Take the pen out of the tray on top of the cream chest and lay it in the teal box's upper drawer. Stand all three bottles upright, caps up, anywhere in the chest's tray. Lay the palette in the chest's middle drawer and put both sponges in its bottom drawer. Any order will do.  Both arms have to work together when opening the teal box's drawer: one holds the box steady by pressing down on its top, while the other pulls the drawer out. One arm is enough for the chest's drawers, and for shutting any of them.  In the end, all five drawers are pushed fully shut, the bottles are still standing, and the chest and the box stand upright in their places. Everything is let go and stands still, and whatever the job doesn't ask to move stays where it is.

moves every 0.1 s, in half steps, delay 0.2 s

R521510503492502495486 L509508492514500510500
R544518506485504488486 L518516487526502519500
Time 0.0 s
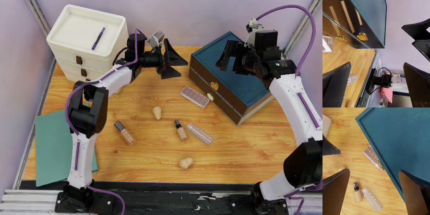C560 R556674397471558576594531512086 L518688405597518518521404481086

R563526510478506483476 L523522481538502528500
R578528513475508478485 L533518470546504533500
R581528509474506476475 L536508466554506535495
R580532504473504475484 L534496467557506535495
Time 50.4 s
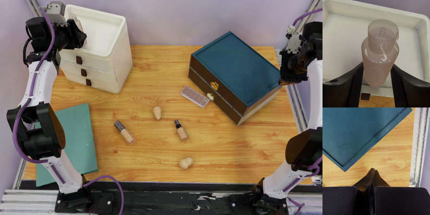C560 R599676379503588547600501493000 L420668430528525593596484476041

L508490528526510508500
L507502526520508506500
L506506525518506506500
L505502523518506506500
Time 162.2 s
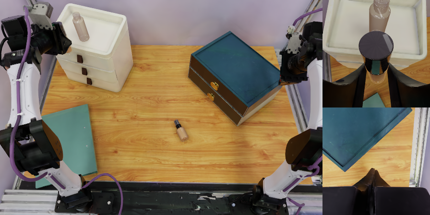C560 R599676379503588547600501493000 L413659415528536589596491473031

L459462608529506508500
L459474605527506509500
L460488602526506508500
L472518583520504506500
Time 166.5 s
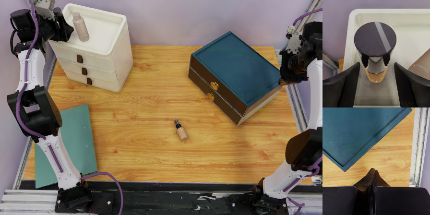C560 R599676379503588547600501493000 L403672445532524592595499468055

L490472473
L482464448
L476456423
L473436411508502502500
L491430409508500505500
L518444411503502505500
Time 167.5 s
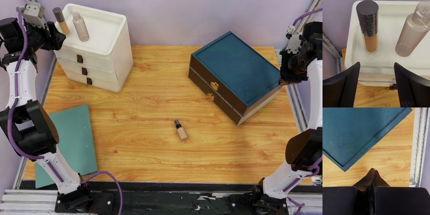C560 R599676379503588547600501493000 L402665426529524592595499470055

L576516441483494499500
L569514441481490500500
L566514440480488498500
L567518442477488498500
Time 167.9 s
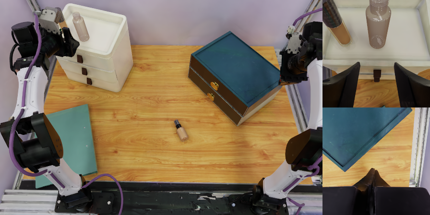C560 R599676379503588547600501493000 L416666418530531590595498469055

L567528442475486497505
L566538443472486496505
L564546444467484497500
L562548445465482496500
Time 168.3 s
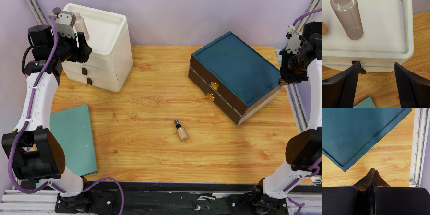C560 R599676379503588547600501493000 L429667411528538588596497471057

L561550446465480496500
L560552444463480497500
L557550444463480497500
L554550443463478497500
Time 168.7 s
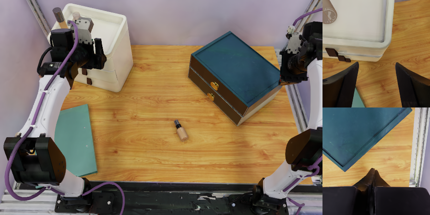C560 R599676379503588547600501493000 L441672404525550583597492476059

L555548445461478498500
L556546449464478499500
L558546452462478500500
L556546458462478500500
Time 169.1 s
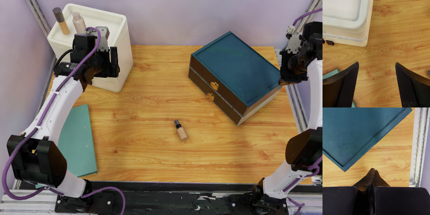C560 R599676379503588547600501493000 L452680396521563575598488483059

L556550458461478501500
L556552458461478501500
L555552456461476501500
L557550455461476501500
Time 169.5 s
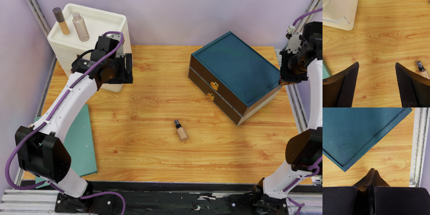C560 R599676379503588547600501493000 L464686390518575564598485490059

L556550454461476501505
L556550454459478502505
L556552454459478502500
L558552452459478502500
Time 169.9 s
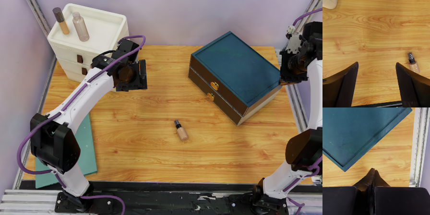C560 R599676379503588547600501493000 L475693384514585551599484499062

L556552449458478505500
L556552446457480503500
L559550447457480503500
L560552444454480502500
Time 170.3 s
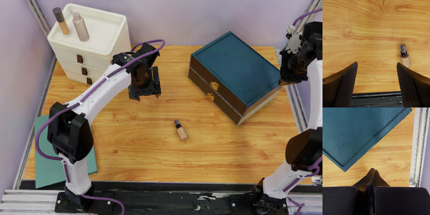C560 R599676379503588547600501493000 L486701379511592536598485509063

L560550441454480502500
L561550439453480503500
L560550437453482503500
L560550437453482503500
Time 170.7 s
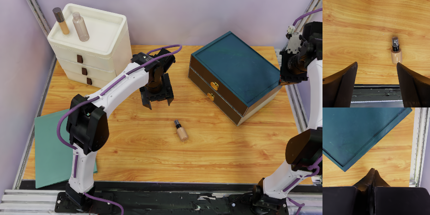C560 R599676379503588547600501493000 L497708375509597521597487518063

L537534449463486504500
L532530449464486506500
L527524453465486505500
L529524456467488504500
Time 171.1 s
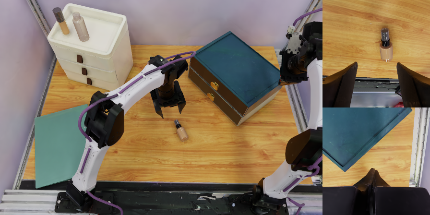C560 R599676379503588547600501493000 L507716370509599505596490525063

L519522458471490506500
L513520457472492508500
L512514462475492506500
L511512465476494508500
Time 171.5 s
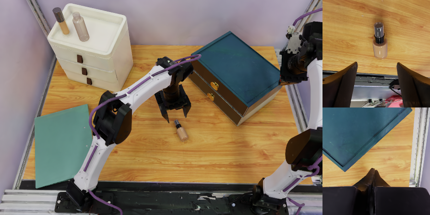C560 R599676379503588547600501493000 L512719367510599495595492531063

L508514464476494508500
L507514465476494508500
L504514465478494506500
L502510466479494508500
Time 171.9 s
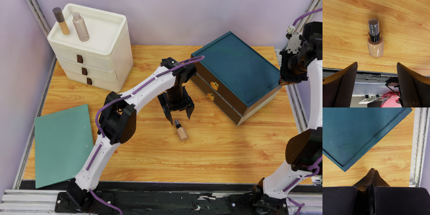C560 R599676379503588547600501493000 L516721366511599491594493533063

L503510467481496507500
L501508471481496507500
L495506470484498508500
L490504473485498509500
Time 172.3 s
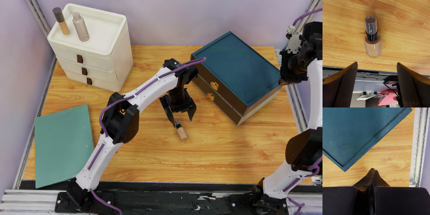C560 R599676379503588547600501493000 L518722364511599487594494535063

L489502474486498508500
L490502476486498508500
L490502476488498507500
L491502477488498507500
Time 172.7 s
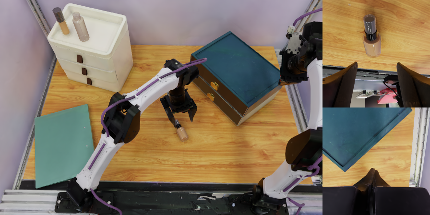C560 R599676379503588547600501493000 L518722364511598485594495535063

L491502482492498505500
L493502488493500504500
L497502495
hold
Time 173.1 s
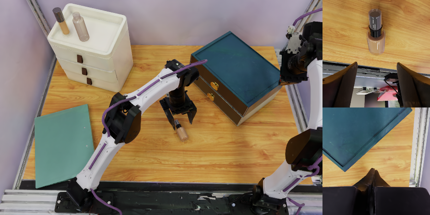C560 R599676379503588547600501493000 L517723361509598482593498536063

hold
L502498503
L502496503
L502496503
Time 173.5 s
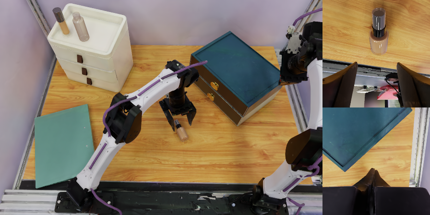C560 R599676379503588547600501493000 L517723360507598480593500536063

hold
hold
hold
hold
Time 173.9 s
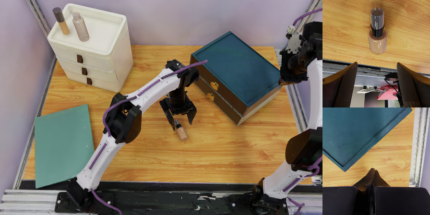C560 R599676379503588547600501493000 L517723361508598480593500536063

L503522501502498499500
L507542503
L507566500
L512574500
L512568500
L512556500505498497500
L508546502505498497500
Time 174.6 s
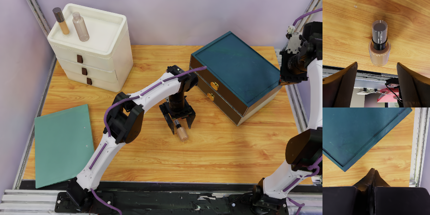C560 R599676379503588547600501493000 L517731360507597479593501536063

L504540500
L503528501
L503518501
L505508504503498498494
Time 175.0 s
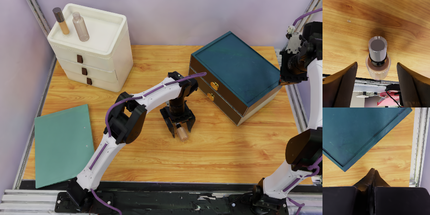C560 R599676379503588547600501493000 L517737359507598479593501536063

L504506502503498498494
L503504501502498499488
L500504500502498499488
L499504498502498499488
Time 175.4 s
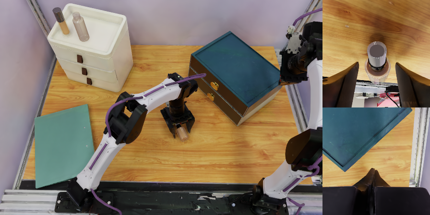C560 R599676379503588547600501493000 L517738359508598480593500536057

L499502498500498500488
L501494502502498499488
L499492503502500499488
L498492501502500499488
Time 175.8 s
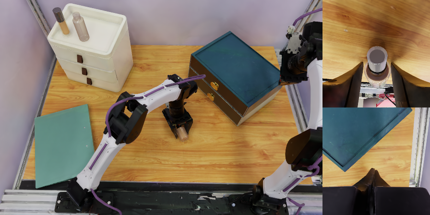C560 R599676379503588547600501493000 L518740359508598480593500537041

L498494501503500501488
L498494501503500501494
L498494501503500501494
L498468501500500500494
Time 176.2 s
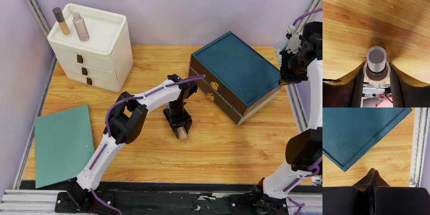C560 R599676379503588547600501493000 L518740359508598480593500537036

L500444500500500500504
L500420500
L502398503
L501414502
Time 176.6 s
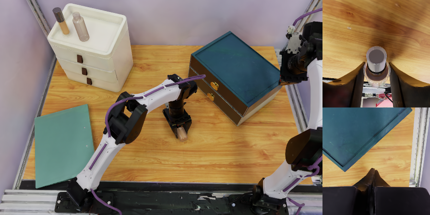C560 R599676379503588547600501493000 L517738359507598480593501537036

L498436497
L496462493
L497476495
L502480499
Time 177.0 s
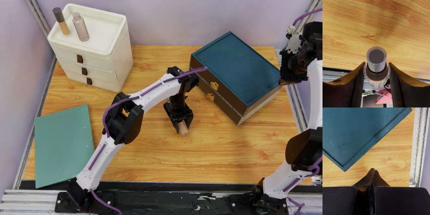C560 R599676379503588547600501493000 L518729360508598481593500537036

L503480501
L504482502
L503488501
L500492500
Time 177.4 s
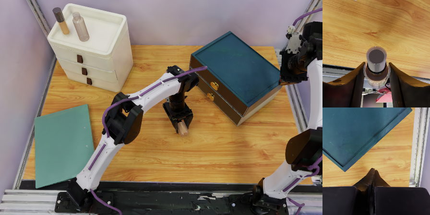C560 R599676379503588547600501493000 L517728359508598480593500537036

hold
hold
hold
hold
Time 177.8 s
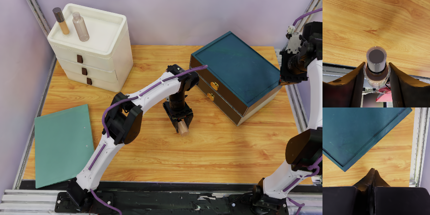C560 R599676379503588547600501493000 L517727359507598480593501537036

L490480514513504499500
L475460527525508499500
L460442539535512499500
L450436548542516500500
L445442555546516502500
L441456560545516505500
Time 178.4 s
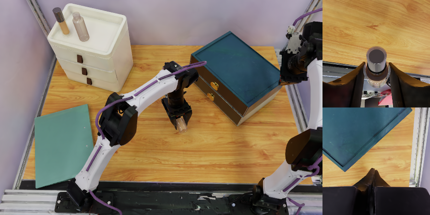C560 R599676379503588547600501493000 L515719361509599489594496535036

L439464568545516508500
L439464573546516507500
L442462574546516507500
L441458572548516505500
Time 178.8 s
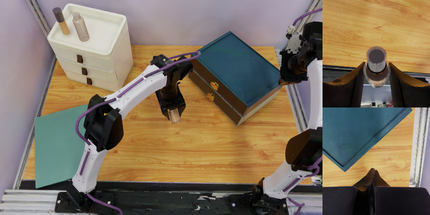C560 R599676379503588547600501493000 L508707365509599508596489526036

L445454574551516506500
L444454577551516506500
L446452580551516506500
L448452584551514506500
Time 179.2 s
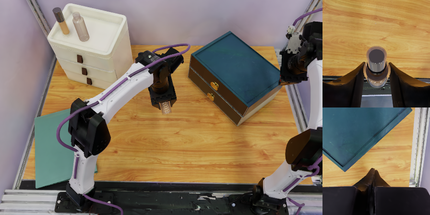C560 R599676379503588547600501493000 L500698371510596527598485516036

L447452585551514506500
L448450587553514505500
L448448587554514507500
L449444588555514506500
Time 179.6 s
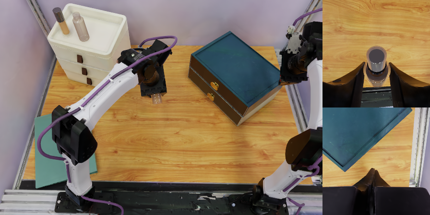C560 R599676379503588547600501493000 L492689377513589544598483506036

L451442592555514506500
L451440592554514504500
L452438593556512503500
L454436592556514503500
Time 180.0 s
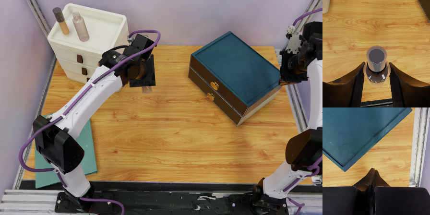C560 R599676379503588547600501493000 L483680384516578560599484495036

L455434591556514503500
L458430592555516501500
L458430592555516501500
L458430592555516501500
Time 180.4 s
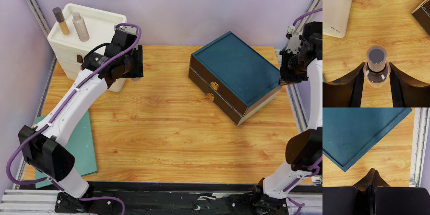C560 R599676379503588547600501493000 L474672391518565574598487487036

L457430590555518501500
L457426590557518500500
L454426590557518500500
L454426590557518500500
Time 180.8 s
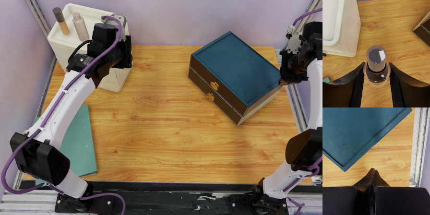C560 R599676379503588547600501493000 L465664400522551583597491480036

L453430591553516502500
L450434590552516503500
L448454594544514503500
L446474599537512503500
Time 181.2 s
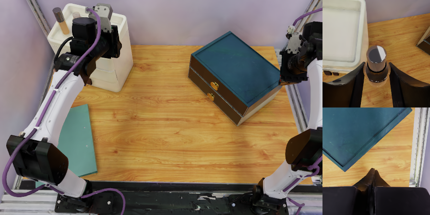C560 R599676379503588547600501493000 L457656408527536589596494473036

L445498605527510502500
L445504605523508502500
L449506600523506502500
L453506595525506503500
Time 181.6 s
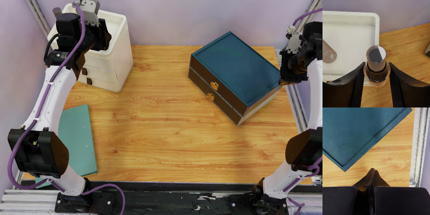C560 R599676379503588547600501493000 L447656417530530591595496470036

L469496576525506503500
L482508565524504504500
L489512558524504504500
L492514555525502503500
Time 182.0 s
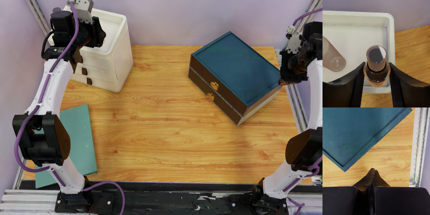C560 R599676379503588547600501493000 L441662425531530590595495469036

L492528552521502503500
L492544547517502504500
L492546545514500503500
L490542541514500503500
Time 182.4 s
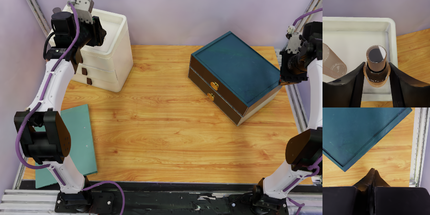C560 R599676379503588547600501493000 L441663428532526591595497468036

L491534539514500503500
L490530537515500502500
L491530534514500503500
L490534532514500503500
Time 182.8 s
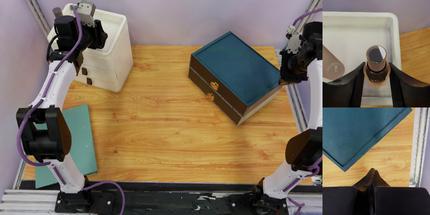C560 R599676379503588547600501493000 L441667430532526591594497467036

L490532532514500503500
L491526531514500503500
L491520531514500503500
L491518531514500503500
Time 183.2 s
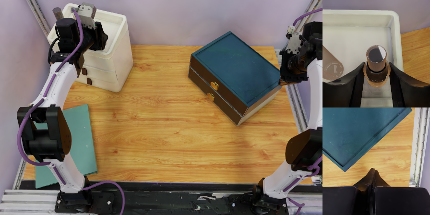C560 R599676379503588547600501493000 L441669430532525591594497467036

L490518530512500504500
L490520530511500503500
L492518526511500503500
L492502521511500503500
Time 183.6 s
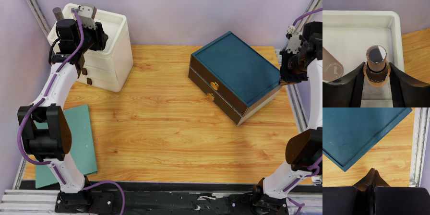C560 R599676379503588547600501493000 L441670431532525591594498467036

L491496512508500502500
L494496509
L495496503
L497496502
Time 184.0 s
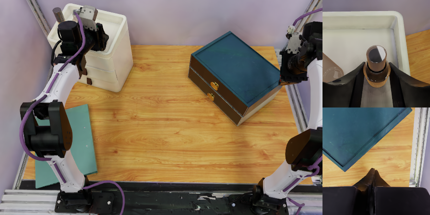C560 R599676379503588547600501493000 L441672434533521592594500466036

hold
hold
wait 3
L500498500500498500525
L500496500500498500525
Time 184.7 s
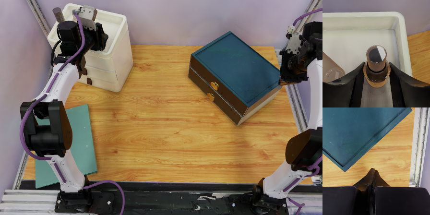C560 R599676379503588547600501493000 L440672434533521592594500467036

L500498500500498500520
hold
hold
hold
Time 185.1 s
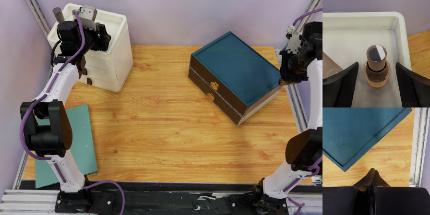C560 R599676379503588547600501493000 L440672434533521592594500467060

hold
L495490477
L487484456
L479478433
